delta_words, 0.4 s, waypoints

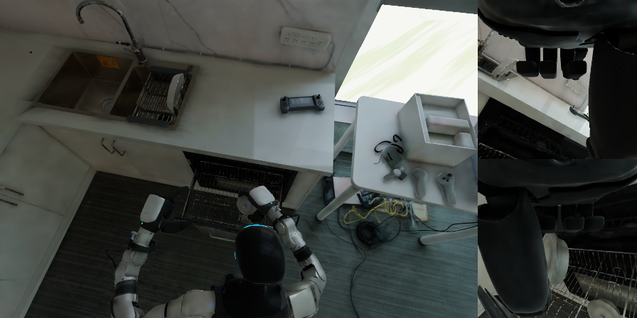R 14 1064 284, -48 87 11, 43 34 -84, 86, tips -7 -58 199, -7 -163 208, 2 -81 117, 27 -85 123, 49 -87 125. L -192 858 237, 84 37 40, 14 56 -81, 105, tips -30 -38 209, -28 -161 211, -24 -74 121, -47 -80 116, -69 -87 113. Camera 996, -1 90 43, 100 1 0

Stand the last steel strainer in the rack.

R right 8 down 74 near 35 tipaway 5 ccw 22 tipright 16 close 29t500500500i500500500 L right 0
